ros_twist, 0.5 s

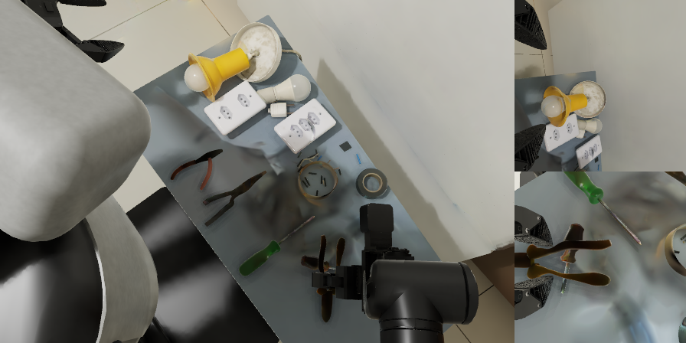R 309 -229 19, -13 24 -96, 76 -60 -25, 39. L 264 352 244, 78 -18 -59, -23 -97 0, 92. Camera 151 -201 971, 18 24 -95, 79 -61 0

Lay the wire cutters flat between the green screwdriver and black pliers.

right_twist: {linear: {x: -0.002, y: 0.000, z: 0.022}, angular: {x: -0.01, y: 0.00, z: 0.00}}
right_gripper: {position: 0.000}
left_twist: {linear: {x: 0.000, y: 0.000, z: 0.000}, angular: {x: 0.00, y: 0.00, z: 0.00}}
left_gripper: {position: 0.092}
